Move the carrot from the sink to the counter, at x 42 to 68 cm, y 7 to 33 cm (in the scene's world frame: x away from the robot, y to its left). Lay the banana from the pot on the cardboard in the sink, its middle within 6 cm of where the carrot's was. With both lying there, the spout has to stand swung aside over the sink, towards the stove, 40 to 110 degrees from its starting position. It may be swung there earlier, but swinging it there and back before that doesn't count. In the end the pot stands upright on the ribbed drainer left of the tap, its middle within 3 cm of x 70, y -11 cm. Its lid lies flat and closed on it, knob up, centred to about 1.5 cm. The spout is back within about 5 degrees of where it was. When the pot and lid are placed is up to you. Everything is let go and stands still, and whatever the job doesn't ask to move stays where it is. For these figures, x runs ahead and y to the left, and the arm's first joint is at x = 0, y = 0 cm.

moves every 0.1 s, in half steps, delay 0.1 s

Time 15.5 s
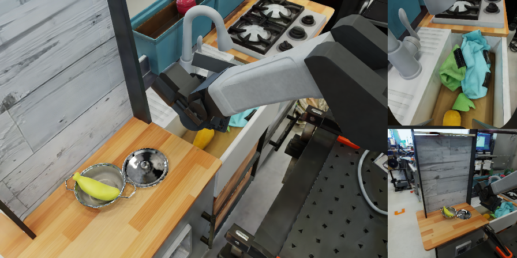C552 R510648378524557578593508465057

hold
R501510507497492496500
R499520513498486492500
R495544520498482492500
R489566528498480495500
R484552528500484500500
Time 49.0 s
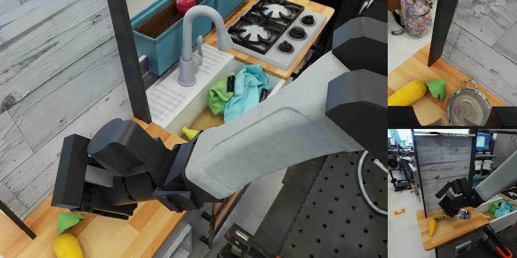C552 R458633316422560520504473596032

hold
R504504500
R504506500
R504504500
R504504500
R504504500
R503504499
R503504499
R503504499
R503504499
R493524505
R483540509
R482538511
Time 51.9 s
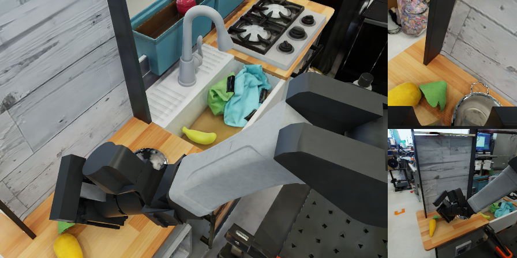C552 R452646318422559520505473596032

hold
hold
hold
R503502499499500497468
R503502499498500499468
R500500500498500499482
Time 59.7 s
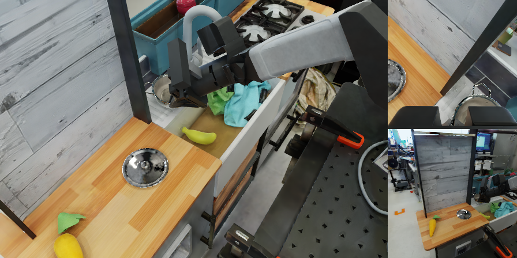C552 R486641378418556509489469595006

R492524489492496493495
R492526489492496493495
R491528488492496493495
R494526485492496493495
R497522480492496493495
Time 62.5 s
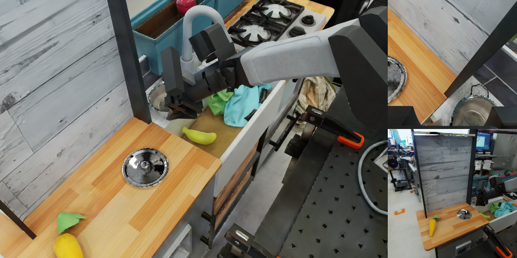C552 R484646377419559505486473595032

R501496503
R498492503
R494450510503500504500
R488410516506500506500
R485374515508502507500
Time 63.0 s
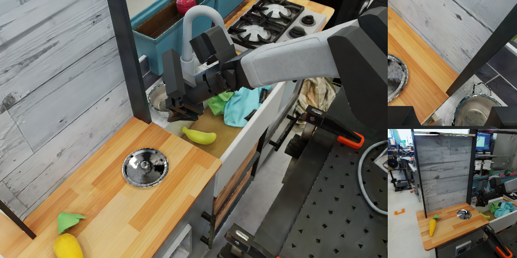C552 R485647377419559505486473595032

R476336514510504510500
R477354517509504509500
R479380497501516510500
R486420467491528509500
R489460446480540507500
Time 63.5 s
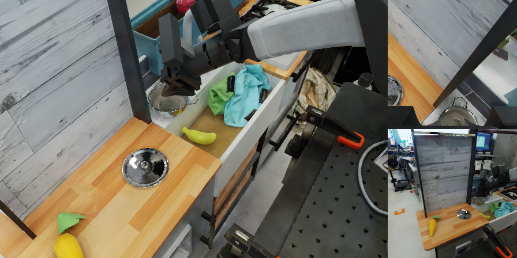C552 R483627378417555510491469595032

R479468447478546511500
R465466448482550515506
R462458449485554519506
R466446474494544519500
R462446474496540519500
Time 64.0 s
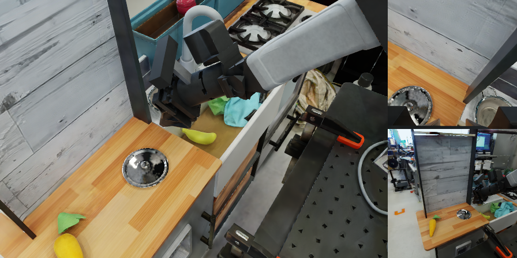C552 R483633361421559520514486598039

R464452471496538519500
R468464455495540518500
R471466461496532516500
R470472463495530513500
R475472475495530513500
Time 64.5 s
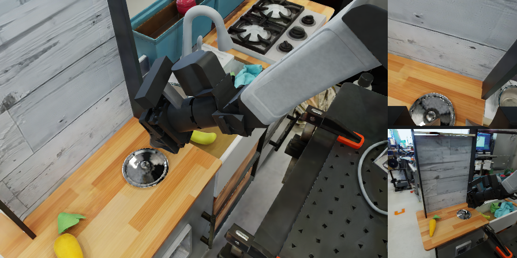C552 R480635350424557531532492594039

R479472481496530511500
R480474482496526511500
R481474485497520510500
R484476488499518511500
R486478492498516508500
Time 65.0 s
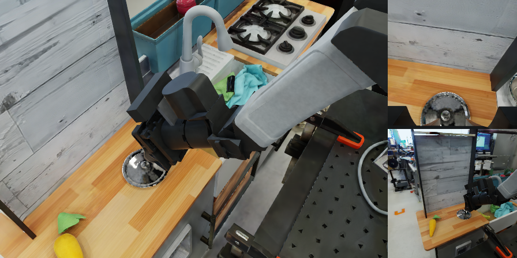C552 R478637344427557538544497590039

R490482494499514506500
R489484491500512504500
R490488490500510504500
R492492486498510503500
R491490491498508503500
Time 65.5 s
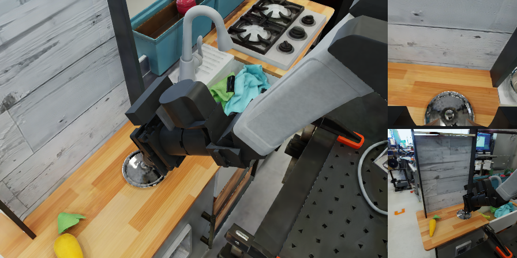C552 R478638342429557542550498587039

R492488493498506503500
R492488498
R494488499
R494488499
R494488499
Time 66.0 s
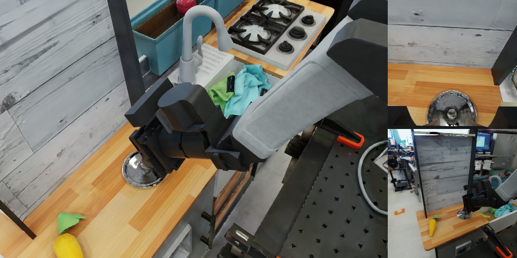C552 R478638341430557542551500586039

R494488499
R492488498
R494488499
R495488502
R495488504
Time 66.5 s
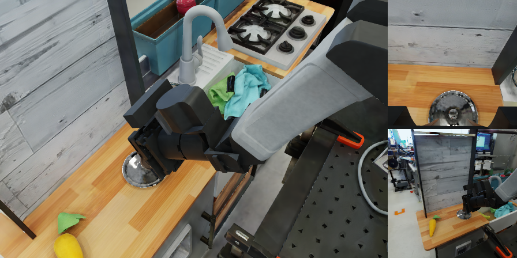C552 R478638340430557543552500585039

R495488504
R496490503
R498490503
R498492503
R499496502
hold
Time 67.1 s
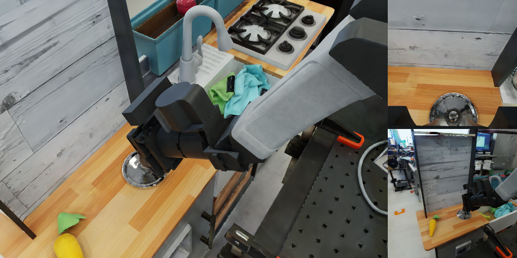C552 R477636341429556543552500585039

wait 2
R493518508
R487532511
R482542515500502500500
R490550510
R506578501496502491500
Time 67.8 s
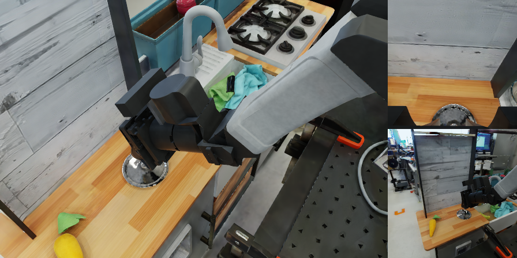C552 R473632343427552545552500585039

R516592495495502488500
R516590495494502490500
R514580496496500491500
R511570497497500494500
R507564499497500494500
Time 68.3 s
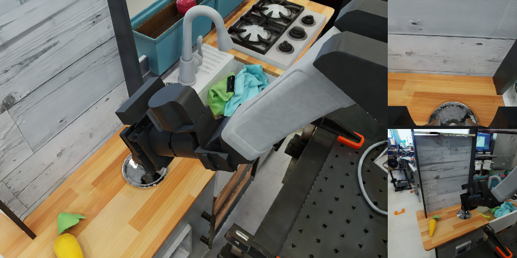C552 R473638344428554545553500585039

R507566499
R508566498497500494500
R512564495497500494500
R515562494497500494500
R514556496497500494500
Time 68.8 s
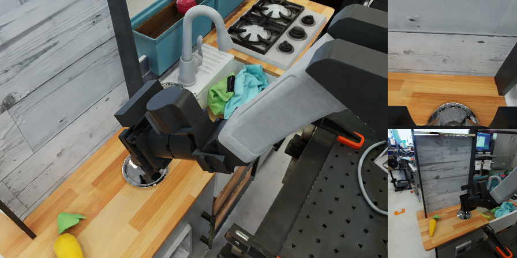C552 R472640344428554545553500585039

R514554496497500494500
R512554495497500494500
R514550496497500494500
R512538495
R507516499
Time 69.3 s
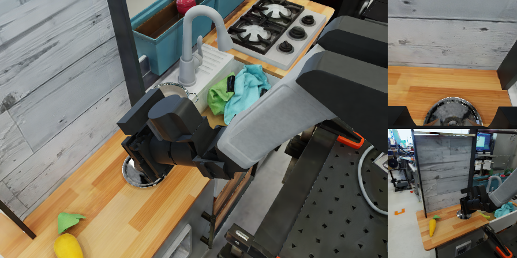C552 R474647343430556544553500585039

R498498503
R495490504
R496492503
R497494501
R497494501
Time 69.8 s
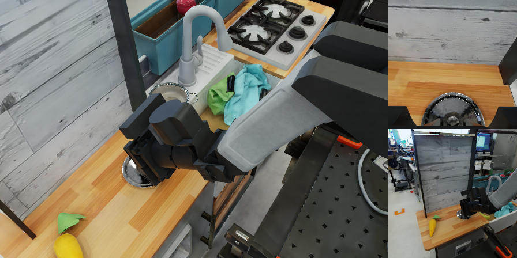C552 R474648343430557544553500585039

R497494501
R499494502
R499494502
R497494501
R497494501
R497494501501500503462
R499496502501500503462
R497496501501500503476
R498496499500500500486
R498498499500500500486
